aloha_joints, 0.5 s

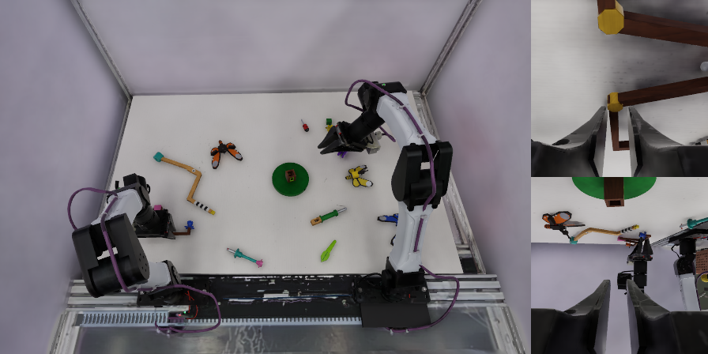R joints 6 122 110 -82 -36 83, 378 -137 165, -14 59 -80, -98 -21 1, 17. L joints 20 80 37 -49 -2 -70, 174 340 17, -5 2 -100, 100 0 -5, 19. Camera -150 17 968, 48 2 -88, -1 -100 -3
[0.343, 1.403, 0.649, -0.847, -0.043, -1.230, 0.22, 0.098, 2.136, 1.918, -1.436, -0.633, 1.448, 0.20]

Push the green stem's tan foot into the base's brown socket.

[0.339, 1.366, 0.726, -0.972, -0.042, -1.234, 0.21, 0.130, 1.897, 1.479, -1.217, -0.465, 1.415, 0.42]
